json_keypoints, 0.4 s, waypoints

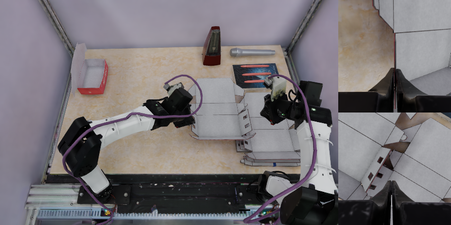R 261 -300 197, 62 39 -68, 52 -86 -2, 0. L 262 -39 134, 47 -44 -76, 2 -86 51, 2. Camera -165 19 969, 49 3 -87, 0 -100 -4
{"right": {"points": [186.4, -346.5, 279.3, 255.5, -291.3, 197.6, 265.8, -308.4, 197.2]}, "left": {"points": [204.9, 13.2, 225.5, 262.0, -48.7, 139.3, 261.5, -29.6, 128.2]}}

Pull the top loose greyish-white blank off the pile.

{"right": {"points": [203.7, -339.6, 255.1, 258.8, -267.9, 175.6, 272.9, -282.1, 175.1]}, "left": {"points": [225.0, 68.9, 222.3, 283.6, 5.8, 138.2, 283.8, 22.9, 127.8]}}
